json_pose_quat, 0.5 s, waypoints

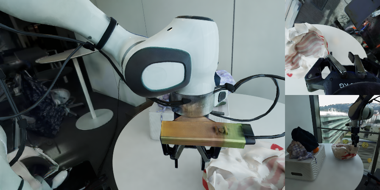R 409 -149 214, -6 5 -100, -75 66 8, 61. Camera 192 -399 571, 40 82 -40, 85 -50 -17
{"arm": {"position": [0.409, -0.149, 0.214], "rotation": [0.019, 0.413, -0.910, -0.035], "gripper": 0.061}}

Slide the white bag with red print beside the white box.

{"arm": {"position": [0.436, -0.178, 0.195], "rotation": [0.019, 0.459, -0.888, -0.035], "gripper": 0.062}}
